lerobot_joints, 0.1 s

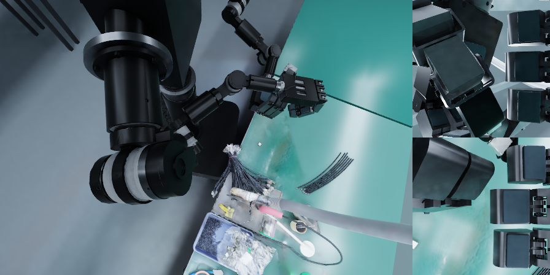R joints 111 -110 -114 -62 95 -44 -114, 467 16 198, -12 -2 -99, -85 53 10, 7, tips -111 -71 126, -93 -89 110, -63 -100 115, -41 -119 109. L joints -94 -76 -86 59 -93 -74 85, 455 0 201, 55 -23 80, -60 -78 19, 24, tips -112 70 128, -97 98 125, -74 117 125, -50 134 117. Torso joints 42. Base. Camera 197 -452 920, -6 31 -95, 98 19 0
{"right_j1.pos": 110.9, "right_j2.pos": -109.6, "right_j3.pos": -113.5, "right_j4.pos": -62.1, "right_j5.pos": 95.3, "right_j6.pos": -43.9, "right_j7.pos": -114.3, "right_grip.pos": 6, "right_thumb_x.pos": -110.9, "right_thumb_y.pos": -71.2, "right_thumb_z.pos": 125.9, "right_index_x.pos": -92.7, "right_index_y.pos": -89.2, "right_index_z.pos": 110.1, "right_middle_x.pos": -62.8, "right_middle_y.pos": -99.8, "right_middle_z.pos": 114.5, "right_ring_x.pos": -41.1, "right_ring_y.pos": -118.7, "right_ring_z.pos": 109.4, "left_j1.pos": -93.6, "left_j2.pos": -76.4, "left_j3.pos": -85.6, "left_j4.pos": 58.8, "left_j5.pos": -93.3, "left_j6.pos": -73.5, "left_j7.pos": 85.4, "left_grip.pos": 21, "left_thumb_x.pos": -112.1, "left_thumb_y.pos": 69.5, "left_thumb_z.pos": 127.7, "left_index_x.pos": -96.8, "left_index_y.pos": 97.5, "left_index_z.pos": 124.7, "left_middle_x.pos": -73.6, "left_middle_y.pos": 116.7, "left_middle_z.pos": 125.3, "left_ring_x.pos": -50.2, "left_ring_y.pos": 133.8, "left_ring_z.pos": 117.1, "t1.pos": 42.4, "forward.pos": 0.0, "left.pos": 0.0, "turn_left.pos": 0.0}

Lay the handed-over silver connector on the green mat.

{"right_j1.pos": 111.1, "right_j2.pos": -109.9, "right_j3.pos": -113.8, "right_j4.pos": -61.8, "right_j5.pos": 95.0, "right_j6.pos": -44.3, "right_j7.pos": -114.0, "right_grip.pos": 5, "right_thumb_x.pos": -110.9, "right_thumb_y.pos": -71.1, "right_thumb_z.pos": 126.0, "right_index_x.pos": -92.9, "right_index_y.pos": -89.4, "right_index_z.pos": 110.3, "right_middle_x.pos": -62.6, "right_middle_y.pos": -99.6, "right_middle_z.pos": 114.4, "right_ring_x.pos": -40.9, "right_ring_y.pos": -118.3, "right_ring_z.pos": 109.2, "left_j1.pos": -93.6, "left_j2.pos": -76.6, "left_j3.pos": -85.6, "left_j4.pos": 58.8, "left_j5.pos": -93.5, "left_j6.pos": -73.6, "left_j7.pos": 85.7, "left_grip.pos": 20, "left_thumb_x.pos": -112.4, "left_thumb_y.pos": 69.9, "left_thumb_z.pos": 127.4, "left_index_x.pos": -96.8, "left_index_y.pos": 97.5, "left_index_z.pos": 124.6, "left_middle_x.pos": -73.6, "left_middle_y.pos": 116.6, "left_middle_z.pos": 125.2, "left_ring_x.pos": -50.2, "left_ring_y.pos": 133.8, "left_ring_z.pos": 117.1, "t1.pos": 42.4, "forward.pos": 0.0, "left.pos": 0.0, "turn_left.pos": 0.0}
